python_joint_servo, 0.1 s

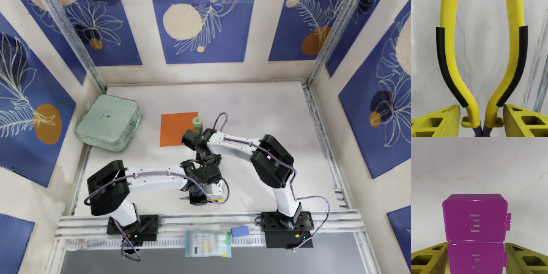R joints 55 115 85 -57 7 78, 243 -6 42, 11 -5 -99, -39 -92 0, 41. L joints -69 92 55 -46 2 16, 100 33 44, 0 -12 -99, -100 -10 1, 33. Camera -160 -5 959, 51 1 -86, -2 -100 -3
right.servo_j([0.955, 2.012, 1.482, -1.001, 0.125, 1.353])
right.gripper.move(0.041)
left.servo_j([-1.197, 1.611, 0.960, -0.805, 0.031, 0.286])
left.gripper.move(0.033)

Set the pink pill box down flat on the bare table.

right.servo_j([0.977, 2.069, 1.485, -0.958, 0.141, 1.330])
right.gripper.move(0.036)
left.servo_j([-1.227, 1.710, 0.970, -0.677, 0.049, 0.349])
left.gripper.move(0.030)
